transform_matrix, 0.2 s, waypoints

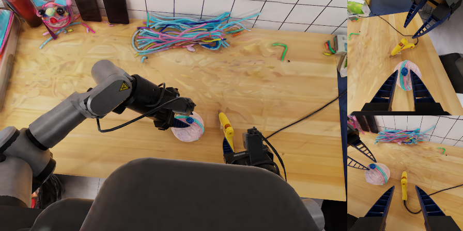R 264 -182 123, 70 22 -68, 30 -95 0, 60. L 316 -31 116, -11 -70 -71, -99 15 0, 33. Camera 123 -8 906, 24 2 -97, 9 -100 0
right matrix: 0.650 0.303 0.697 0.264 0.207 -0.953 0.221 -0.182 0.731 0.001 -0.683 0.123; gripper: 0.060
left matrix: -0.109 -0.988 -0.109 0.316 -0.698 0.154 -0.699 -0.031 0.708 0.000 -0.707 0.116; gripper: 0.033

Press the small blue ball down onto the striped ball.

right matrix: 0.649 0.303 0.697 0.264 0.207 -0.953 0.221 -0.182 0.732 0.001 -0.682 0.123
left matrix: -0.110 -0.988 -0.110 0.316 -0.698 0.155 -0.699 -0.032 0.708 0.000 -0.706 0.117; gripper: 0.034
